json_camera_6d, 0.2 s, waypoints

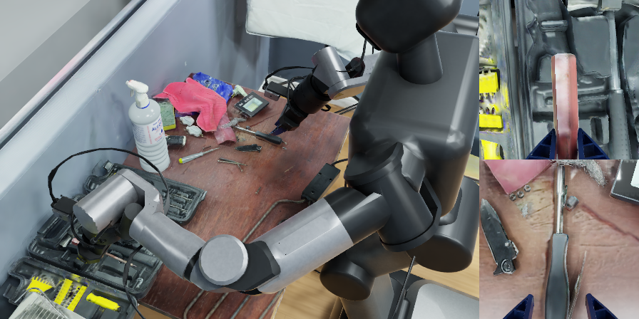R 108 -91 1465, -46 40 79, 40 -71 59, 37. L -324 204 1136, -33 47 82, 39 -72 58, 14. Camera 1131, 0 -63 -77
{"right": {"position": [0.108, -0.091, 1.465], "rotation": [-0.796, -0.582, -0.167, 0.395, -0.708, 0.585], "gripper": 0.037}, "left": {"position": [-0.324, 0.204, 1.136], "rotation": [-0.857, -0.512, -0.054, 0.392, -0.717, 0.576], "gripper": 0.014}}

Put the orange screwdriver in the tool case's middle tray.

{"right": {"position": [0.108, -0.091, 1.465], "rotation": [-0.795, -0.582, -0.168, 0.395, -0.708, 0.585], "gripper": 0.038}, "left": {"position": [-0.325, 0.206, 1.136], "rotation": [-0.855, -0.515, -0.054, 0.394, -0.715, 0.577], "gripper": 0.000}}
